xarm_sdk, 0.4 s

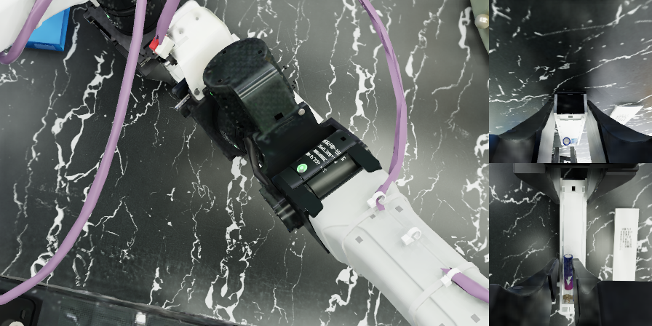R 292 57 54, 37 59 -72, 84 -54 0, 16. L 340 120 15, -7 -10 -99, 84 -54 0, 28. Camera 143 -9 767, 13 3 -99, 22 -98 0
right.set_servo_cartesian([292.4, 57.3, 54.3, -179.8, -43.9, 57.5])
right.set_gripper_position(151)
left.set_servo_cartesian([340.4, 120.5, 15.2, -179.9, 7.2, 57.5])
left.set_gripper_position(262)

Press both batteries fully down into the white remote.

right.set_servo_cartesian([296.4, 61.9, 57.5, -180.2, -45.0, 57.8])
right.set_gripper_position(154)
left.set_servo_cartesian([335.9, 128.0, -0.8, -177.4, 5.8, 57.8])
left.set_gripper_position(168)
